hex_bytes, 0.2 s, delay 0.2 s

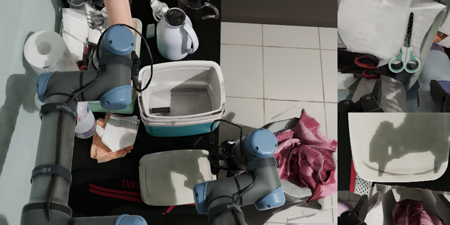R 170 1305 291, -21 98 -1, -8 0 100, 88. L -231 1164 532, -37 93 6, 14 12 -98, 66. Camera 1382, 0 94 35, 100 0 0

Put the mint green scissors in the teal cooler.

800800800800800800000812800877800800800402
